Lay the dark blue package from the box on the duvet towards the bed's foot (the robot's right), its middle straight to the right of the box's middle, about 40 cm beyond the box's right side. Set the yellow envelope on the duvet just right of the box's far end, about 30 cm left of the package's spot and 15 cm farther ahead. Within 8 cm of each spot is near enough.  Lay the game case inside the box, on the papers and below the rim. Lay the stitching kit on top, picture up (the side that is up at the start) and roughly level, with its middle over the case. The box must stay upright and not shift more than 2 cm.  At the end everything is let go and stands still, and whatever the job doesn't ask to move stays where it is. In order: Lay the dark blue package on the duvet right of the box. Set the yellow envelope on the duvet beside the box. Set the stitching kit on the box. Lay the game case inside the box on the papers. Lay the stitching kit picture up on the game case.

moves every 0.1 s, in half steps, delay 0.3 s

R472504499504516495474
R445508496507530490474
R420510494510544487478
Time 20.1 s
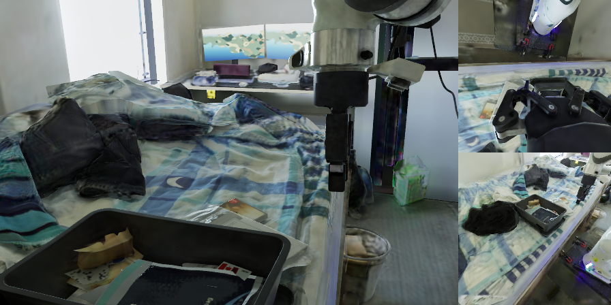C522 R541573392502596472470474408088e632496334

R405512492509550484488
R402512495509554484500
R400508499509556484500
R402506501509556484500
R402506501509556484500
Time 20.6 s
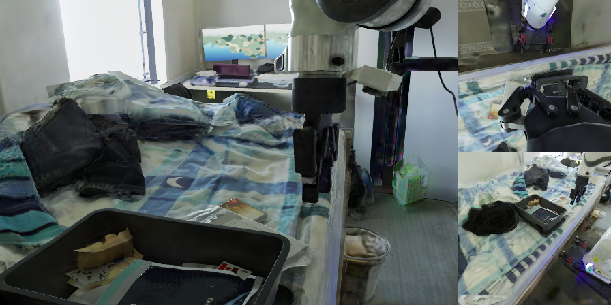C522 R532575391503597477451481415061e627494335

R399506502509558484500
R399506502509558484500
R397508502509558484500
R398508500507558483500
R396508499507556483500
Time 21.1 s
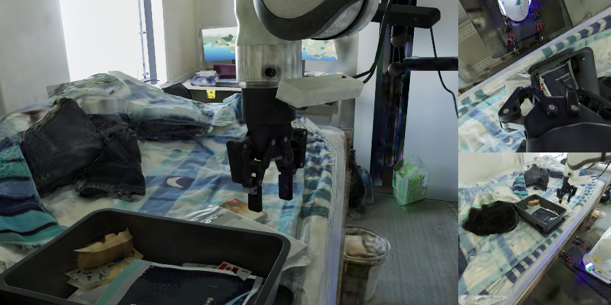C522 R515577390505598483425493435061e613490337

R395508501507556483500
R395508501509556484500
R395508501509558484500
R397508502509558484500
R401508503510556482500
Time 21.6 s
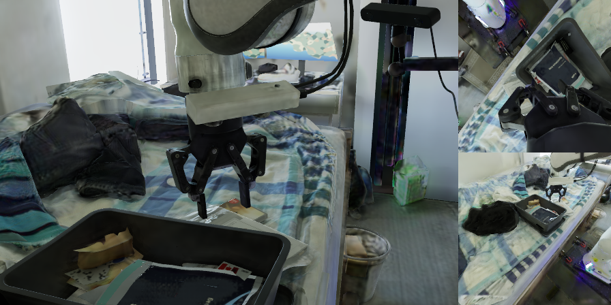C522 R497579388510599488406506467061e595488343

R404508507510556481500
R408508506509554478500
R413506506509552478500
R420506505509546480500
R430504505508540482500
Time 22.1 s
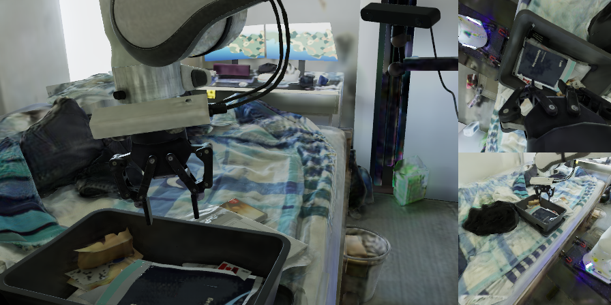C522 R480581387513599489401513498061e581489348

R453500504506528485500
R462498503506522487500
R469494502506520487500
R471494501507518490500
R474494500507516490500
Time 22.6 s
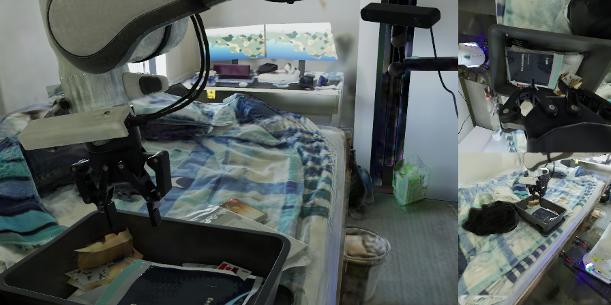C522 R467584387518598488405521523061e566494354

R476496501505516489500
R478498499505514489500
R478498501504514491500
R480498500504514491500
R487496501503510493500
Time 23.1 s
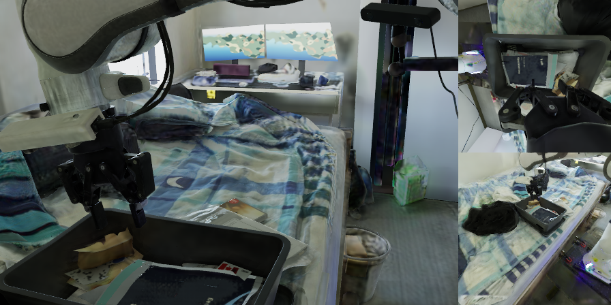C522 R463584387521597489408523533061e561496356

R493496501503506493500
R497494501503504493500
R501494503502504494500
R502494501502502494500
R502494501502502494500
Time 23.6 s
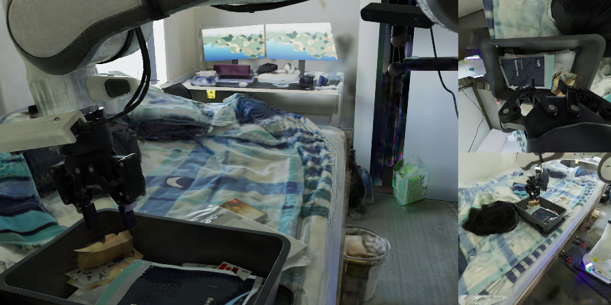C522 R460584387521597488410524537061e558498357

R500496500
hold
hold
hold
hold
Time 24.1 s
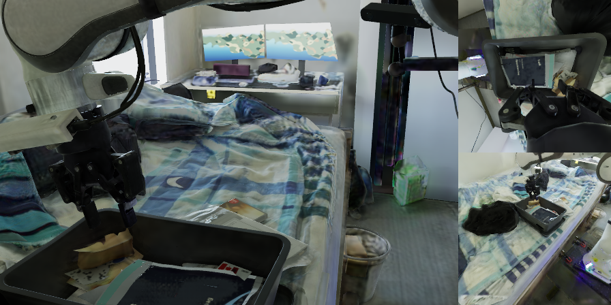C522 R460583387523597489411526538061e557499358

hold
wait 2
R500528496500498500494
R495558491500496500494
R494576489502494501500
R492594488501492503500
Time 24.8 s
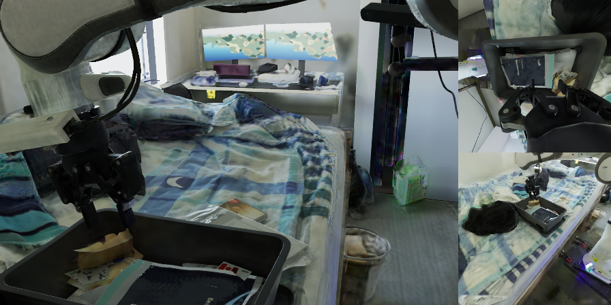C522 R460584387524596489411526538060e555500358

R493596491501494503500
R496572494500494504500
R499564497500496504500
R500554500502496505500
R502546501502498505500
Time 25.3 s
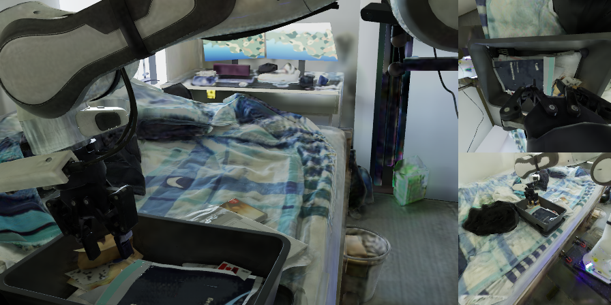C522 R459598385526596489411528536055e553501359

R502544501502498505500
R502540501500498504500
R502536501
R499532502502498505500
R499524502501498507500
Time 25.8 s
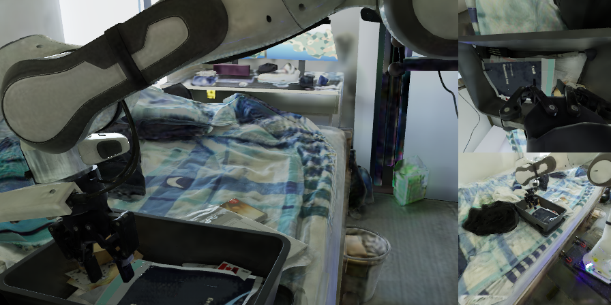C522 R459605384526596490411528535055e551503359

R501522503502498505500
R502522501
R502526501
R502524501
R501520503
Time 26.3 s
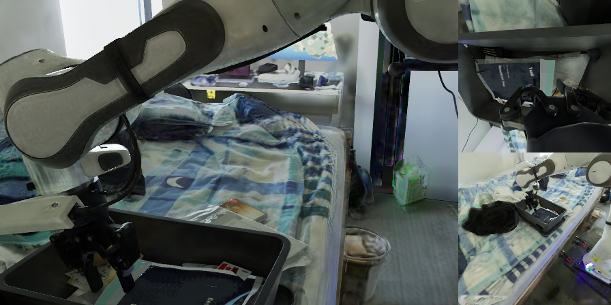C522 R459610384526596490411528535055e550504360

R501514503
R501510503
R501508503
R501508503
R504506502
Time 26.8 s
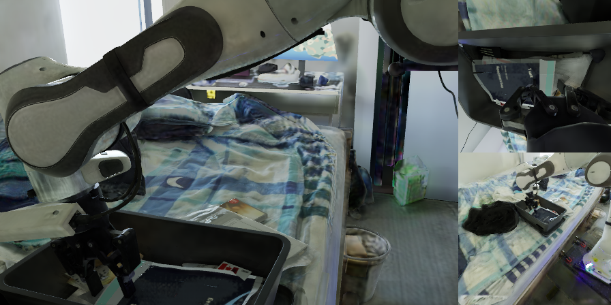C522 R459612384526596490411528535055e549504360

R506502502
R506498501
R506496501
R504494500
R504494500
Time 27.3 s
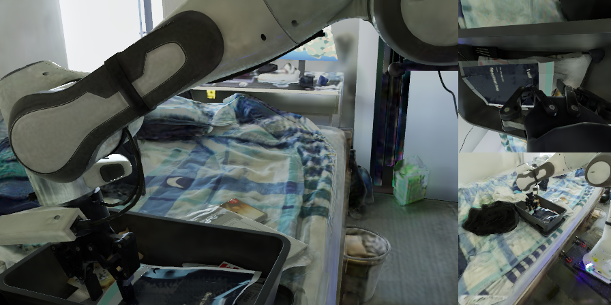C522 R458613385525596490410526535055e549504360

R503496499
hold
hold
hold
hold
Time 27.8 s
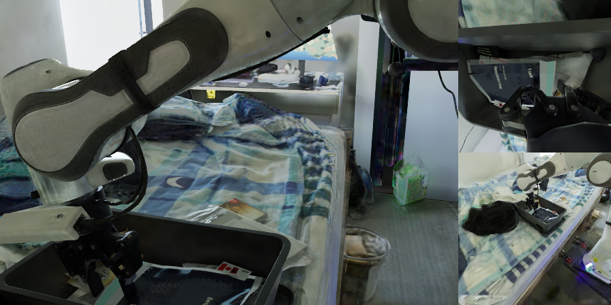C522 R459613385524597491410526535055e550503359

R497504501
R497506501
R497506501497500501460
R497506501497500501460
R497506501497500501460
R496504498497500501460
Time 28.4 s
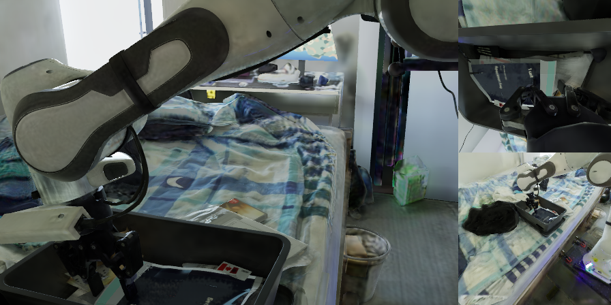C522 R459613385524597491410526535052e550503359

R500506496498500499468
R505506493497500497478
R508508492497502497488
R505504493497502497491
R498498495498502499491
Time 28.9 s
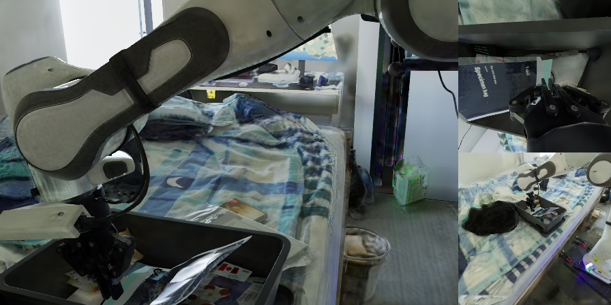C522 R459613385523597491409524534009e550503359

R495496496498502499491
R495496496
R494496498
R494496498
R494496499
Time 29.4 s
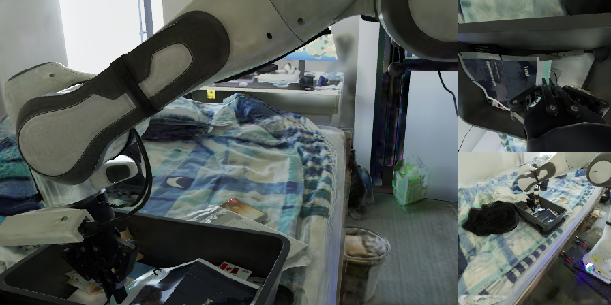C522 R460614385524597491410526534009e550503359

R498474499
R503452497
R508432497
R513418495
R523396492
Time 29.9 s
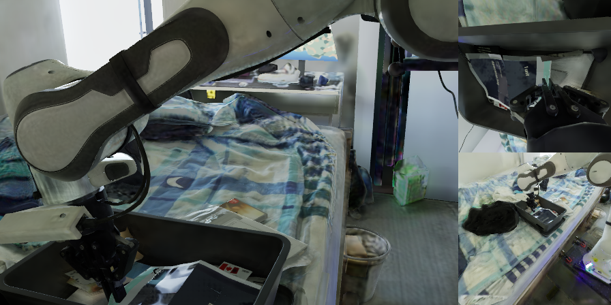C522 R460612384524596490410526534009e551503359

R531380489
R535370489
R538366488
R537366490
R536370492
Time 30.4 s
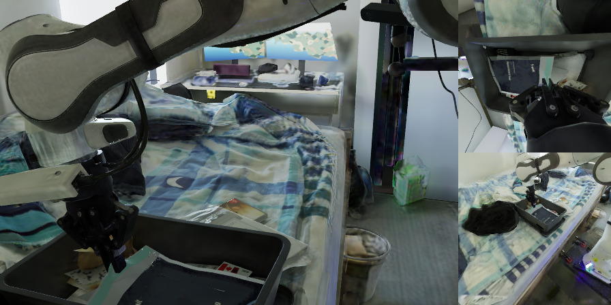C522 R462594383525596489410527535009e556499357

R531372494503498508491
R528374495505498513491
R526374496507498518491
R528372497509498524491
R527372498509498525491
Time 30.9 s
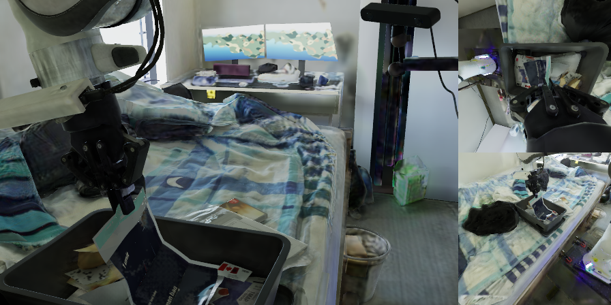C522 R467569381522597491410524535009e566494353

R527372498511500526491
R529372499511500526491
R526374500511500526491
R521414502507500518491
R514454504504500511491
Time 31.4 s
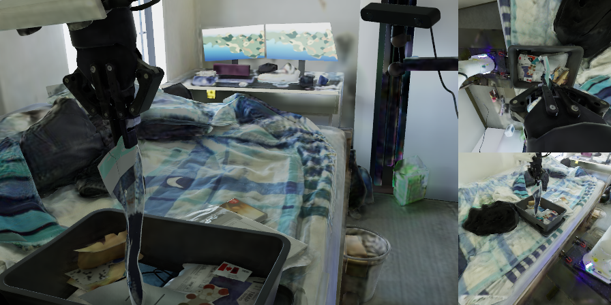C522 R470544379508600496407508536009e578490348

R506488507
R501506509
R498510510
R499508508
R499506508
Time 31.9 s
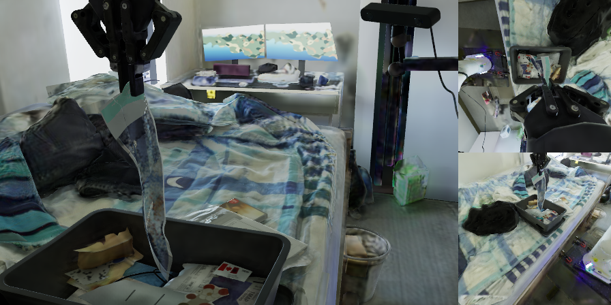C522 R473532378500600499407500536009e585488345

R499504506
hold
hold
hold
hold
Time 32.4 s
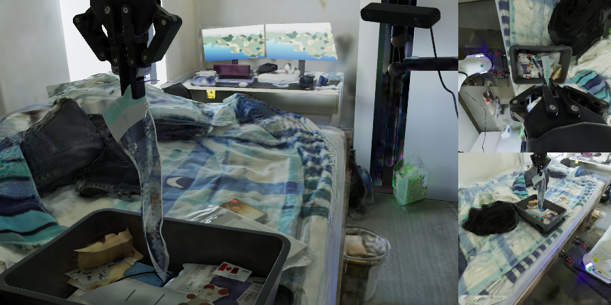C522 R473533379501600499407501536009e584488346

hold
hold
hold
hold
hold
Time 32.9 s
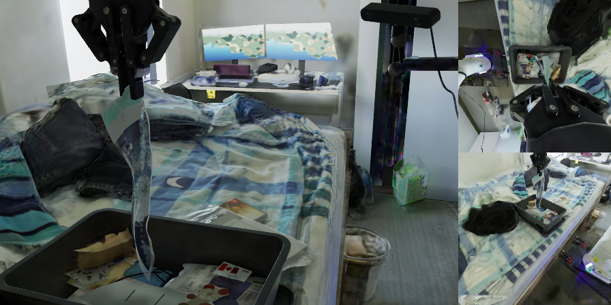C522 R472533379500600499407500536009e584488346

hold
hold
hold
hold
hold
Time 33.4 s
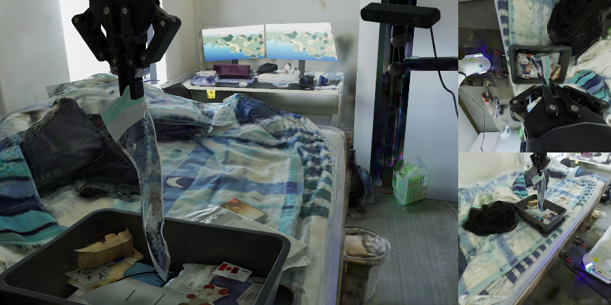C522 R473533379500600499407500536009e584488346

hold
hold
hold
hold
hold
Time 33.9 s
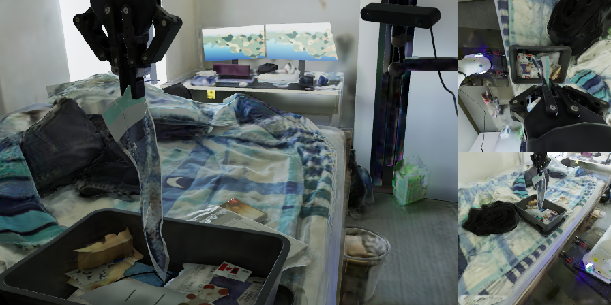C522 R473533379499600499407500536009e585488345

hold
hold
hold
hold
hold
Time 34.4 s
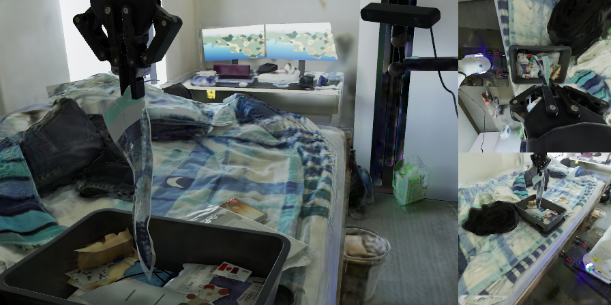C522 R473533379499600499407500536009e585488345

hold
hold
hold
hold
hold
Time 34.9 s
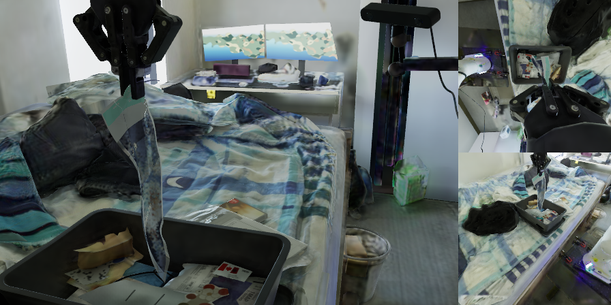C522 R473533379499600499407500536009e585488345

hold
hold
hold
hold
hold
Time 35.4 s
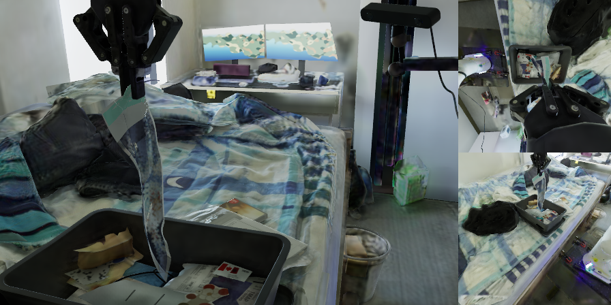C522 R473533379500600500407500536009e585488345

hold
hold
hold
hold
hold
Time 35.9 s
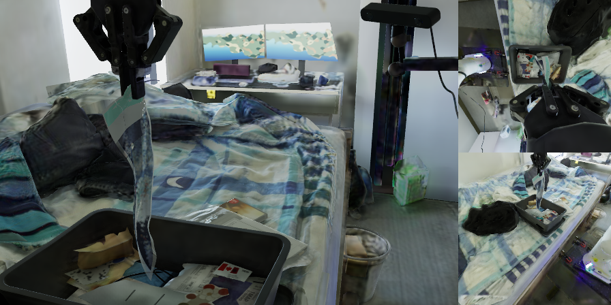C522 R473533379500600500407500536009e585488345

hold
hold
hold
hold
hold
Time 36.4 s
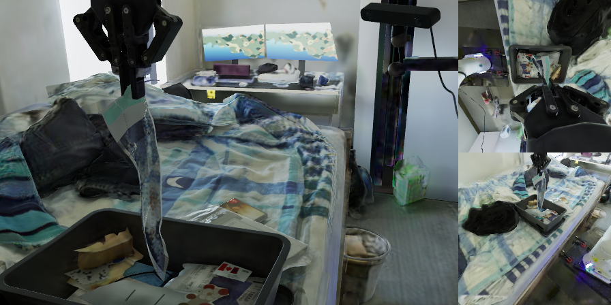C522 R473533379500600500407500536009e585488346

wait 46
R516500524
R531500550
R545502572
R544502565
R551502563
R558504564
R564504569
